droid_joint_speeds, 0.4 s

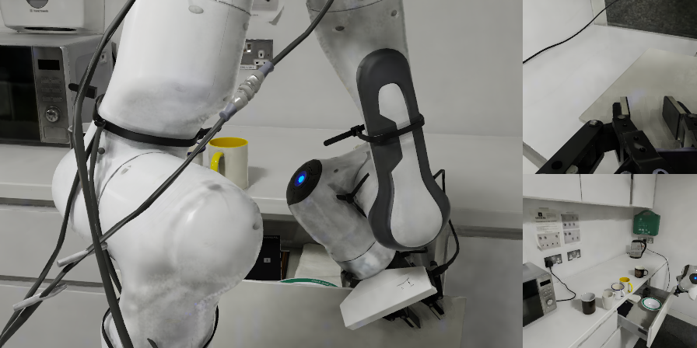R joints -39 17 1 -143 -143 157 103, 383 -316 -92, 34 -57 -75, 9 82 -57, 36. Camera -537 -186 435, 94 14 -31, 15 -99 0

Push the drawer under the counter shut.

[0.07, 0.28, 0.10, 0.42, 0.04, -0.02, 0.05, 0.59]
